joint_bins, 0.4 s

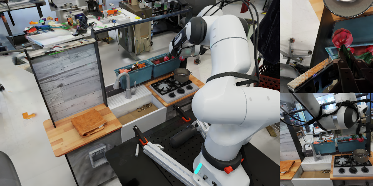R joints -31 59 -1 -78 -3 174 -13, 735 -449 345, 49 -32 -81, 32 93 -17, 10. Camera -240 464 1072, 66 -39 -64, -51 -86 0

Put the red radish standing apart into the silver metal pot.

136 158 115 145 131 142 135 0
